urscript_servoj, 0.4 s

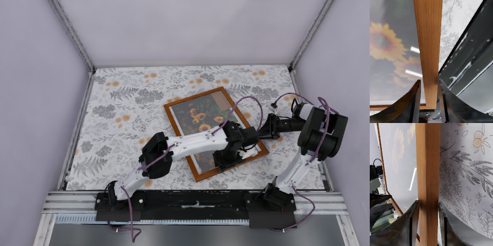R joints -25 111 64 -60 -57 -32, 279 -287 64, 18 83 -52, 9 -54 -84, 27. L joints -71 131 120 -75 8 -3, 119 -106 91, -11 -11 -99, -92 -36 14, 24. Camera -158 19 959, 49 2 -87, 1 -100 -2
servoj([-0.4343, 1.9334, 1.1157, -1.0455, -0.9882, -0.5638]) # right
rq_move(176) # right
servoj([-1.2387, 2.2891, 2.0976, -1.3086, 0.1314, -0.0463]) # left
rq_move(186) # left

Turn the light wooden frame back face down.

servoj([-0.4284, 1.9134, 1.0945, -1.0340, -0.9610, -0.5660]) # right
rq_move(255) # right
servoj([-1.2393, 2.2949, 2.1008, -1.3078, 0.1328, -0.0447]) # left
rq_move(255) # left
